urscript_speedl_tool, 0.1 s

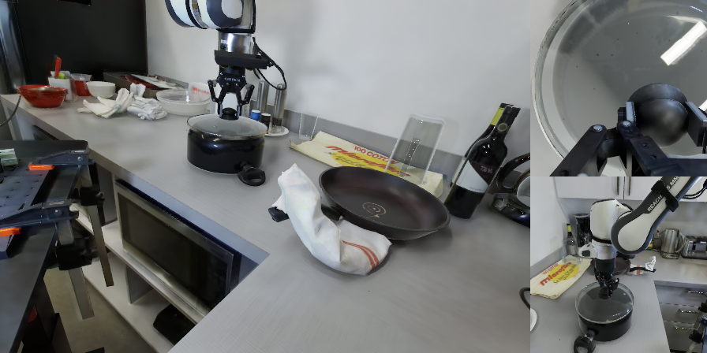R -84 190 797, 1 100 0, -97 1 -25, 48. Camera 342, 6 43 90, 99 -13 0

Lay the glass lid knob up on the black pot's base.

speedl(in_tool([0.000, 0.000, 0.000, 0.00, 0.00, 0.00]), a=5)
rq_move(235)
